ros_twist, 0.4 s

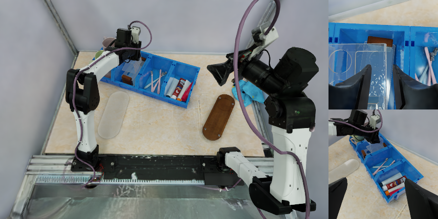R 218 -195 478, 78 62 -7, 62 -79 -5, 85. L 566 132 169, 80 -24 -55, -29 -96 0, 31. Camera -184 -14 874, 49 -1 -87, 1 -100 2

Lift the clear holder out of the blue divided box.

right_twist: {linear: {x: 0.000, y: 0.000, z: 0.000}, angular: {x: 0.00, y: 0.00, z: 0.00}}
right_gripper: {position: 0.085}
left_twist: {linear: {x: -0.001, y: 0.000, z: -0.001}, angular: {x: 0.01, y: 0.01, z: 0.00}}
left_gripper: {position: 0.000}
